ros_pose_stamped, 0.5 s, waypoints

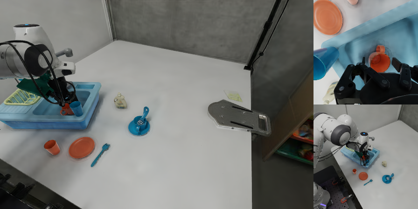R 536 208 74, -1 0 -100, 1 100 0, 77. Camera 218 -364 564, 68 29 -67, 39 -92 1
pose: {position: {x: 0.5363, y: 0.2079, z: 0.0736}, orientation: {x: -0.006, y: -1.000, z: -0.002, w: 0.003}}
gripper: {position: 0.0766}

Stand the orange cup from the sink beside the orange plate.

pose: {position: {x: 0.5415, y: 0.2098, z: 0.0666}, orientation: {x: -0.005, y: -1.000, z: 0.000, w: 0.000}}
gripper: {position: 0.0765}
